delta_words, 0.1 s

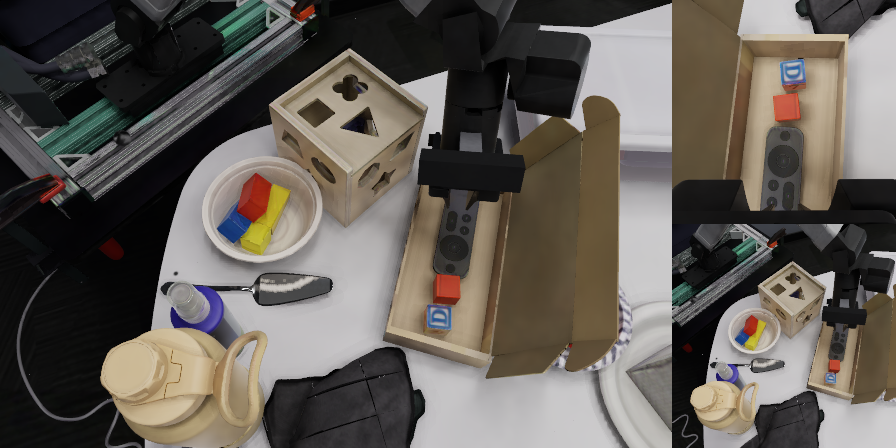R 154 510 294, 3 88 -48, -97 14 19, 20. Camera 582, 0 89 45, 100 0 0

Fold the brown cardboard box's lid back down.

R left 1 up 89 near 9 tipnear 9 ccw 19 tipright 5 close 20
